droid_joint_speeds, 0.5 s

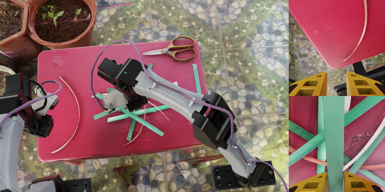R joints 52 131 117 -77 0 -55, 276 36 78, -1 -2 -100, 96 29 -1, 15. L joints 5 75 60 -75 0 29, 201 326 132, 0 0 -100, -42 -91 0, 18. Camera 0 27 1013, 30 -3 -95, -9 -100 0

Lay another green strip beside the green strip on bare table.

[-0.15, -0.31, -0.52, 0.22, -0.03, 0.56, 1.00, 0.00, 0.00, 0.00, 0.00, 0.00, 0.00, 0.80]
